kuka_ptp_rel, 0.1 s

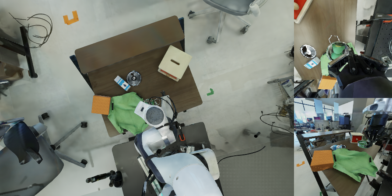R joints -26 15 28 -143 -15 154 -79, 464 33 108, -2 1 -100, -100 -7 2, 7. Camera 501 54 1126, 6 -2 -100, -22 -98 0

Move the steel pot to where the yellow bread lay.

PTP_REL {A1 -0.97, A2 0.24, A3 -0.40, A4 0.45, A5 0.11, A6 -0.19, A7 -1.50}
GRIP(0.2)
